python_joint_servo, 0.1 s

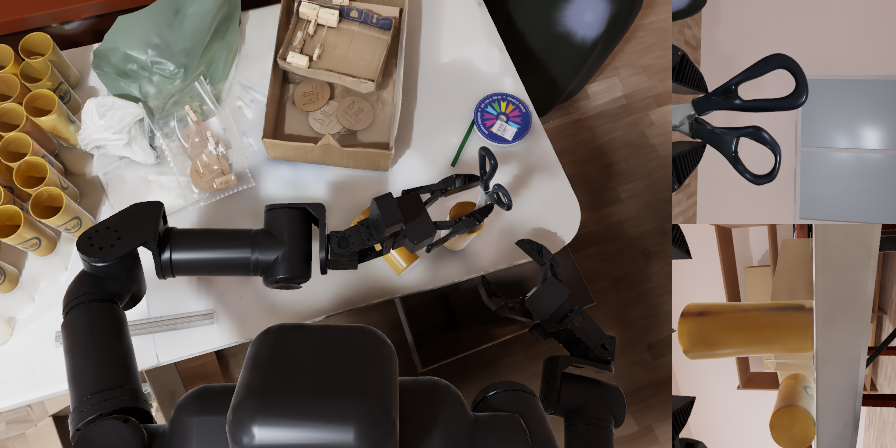R joints 39 -23 -24 -108 144 17 -53, 322 -314 97, 77 64 1, -64 77 0, 94. L joints 111 158 85 -111 61 -6 21, 373 -259 268, 34 -94 3, -94 -34 0, 38. Camera 59 -22 1138, 30 -1 -95, -3 -100 0
right.servo_j([0.686, -0.404, -0.418, -1.889, 2.520, 0.304, -0.931])
right.gripper.move(0.094)
left.servo_j([1.937, 2.756, 1.481, -1.932, 1.073, -0.097, 0.369])
left.gripper.move(0.038)

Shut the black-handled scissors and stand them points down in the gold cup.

left.servo_j([1.951, 2.757, 1.472, -1.919, 1.055, -0.113, 0.360])
left.gripper.move(0.000)
